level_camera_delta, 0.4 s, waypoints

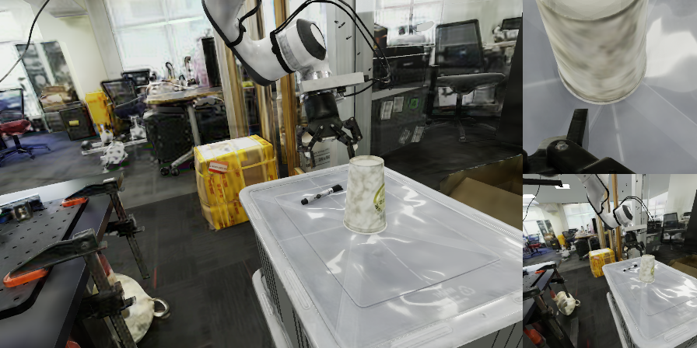R 138 249 603, 6 81 -58, -100 2 -8, 89. Camera 361, -5 38 92, 99 12 0

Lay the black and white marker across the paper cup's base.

R489505522530558496499
